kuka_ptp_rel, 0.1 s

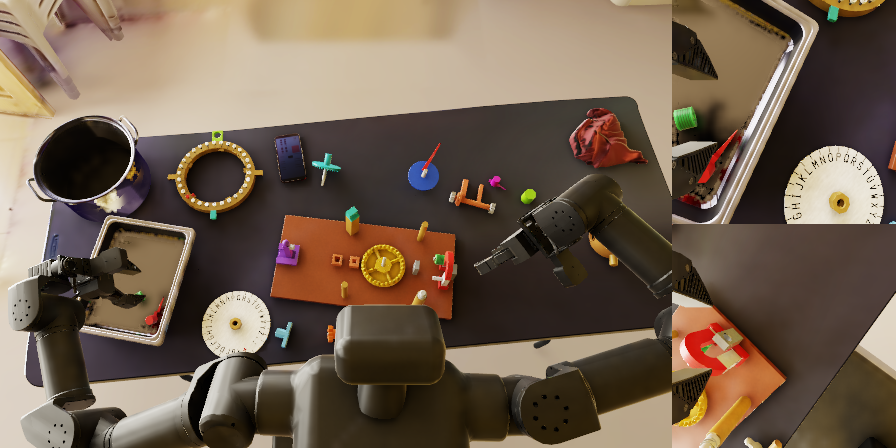R joints -104 -76 102 -112 76 -79 3, 344 -289 187, 4 28 -96, -60 77 20, 59. L joints 32 62 42 -83 -5 -9 -86, 303 579 127, 19 -26 -95, -95 -28 -12, 60. Camera -47 52 1351, 39 2 -92, 1 -100 -2

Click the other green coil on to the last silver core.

R: PTP_REL {A1 -0.40, A2 0.20, A3 1.41, A4 4.12, A5 -6.50, A6 -0.72, A7 6.33}
R: GRIP(60.2)
L: PTP_REL {A1 -0.43, A2 0.43, A3 -1.21, A4 2.40, A5 -0.13, A6 2.14, A7 0.74}
L: GRIP(60.5)
